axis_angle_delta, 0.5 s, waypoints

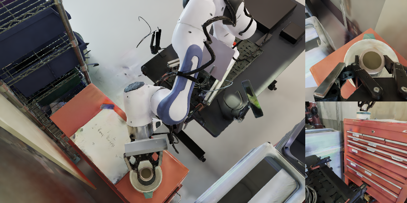R 761 269 73, 36 59 -72, 85 -53 0, 53. Camera 864 417 1030, -30 -33 -89, -75 66 0

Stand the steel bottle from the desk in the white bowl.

position: -0.8 -1.6 1.9; rotation: 0.59 -0.68 0.44 0.3; gripper: 7.2
